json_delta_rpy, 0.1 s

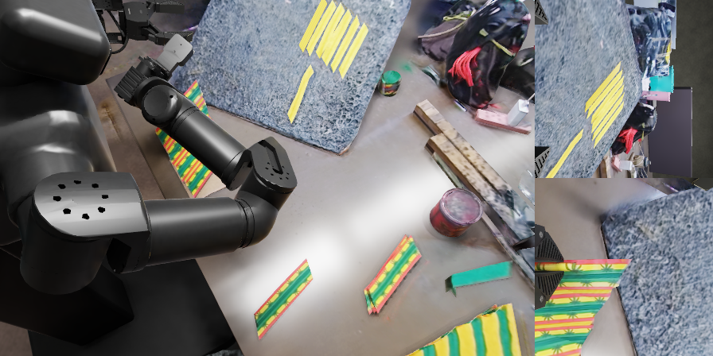R 220 231 115, 23 47 -85, 44 -83 -34, 9. L 351 383 216, 95 -16 -27, -17 -99 -1, 108. Camera 135 -485 885, 22 46 -86, 89 -45 -1

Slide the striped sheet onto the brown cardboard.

{"right": {"position": {"x": 0.0, "y": -0.4, "z": 0.4}, "grip": 0.00}}
